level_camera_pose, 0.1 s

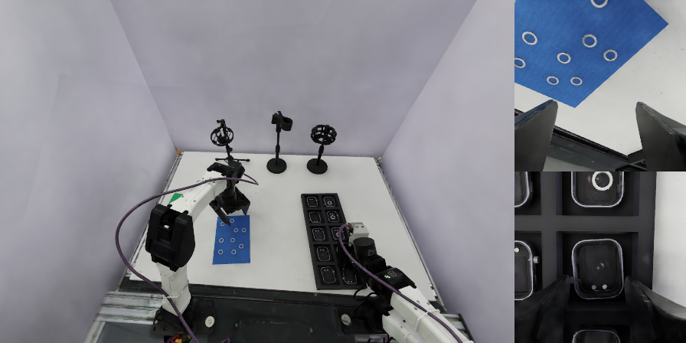R 313 800 279, -1 71 70, 100 0 1, 47. L -105 727 404, -5 100 4, 77 1 63, 70. Camera 832, -2 75 66, 100 3 0
R578700320499571570600500501047 L474682351495600504577501563070

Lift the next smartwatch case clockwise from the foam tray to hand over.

R578700320499571570600500501043
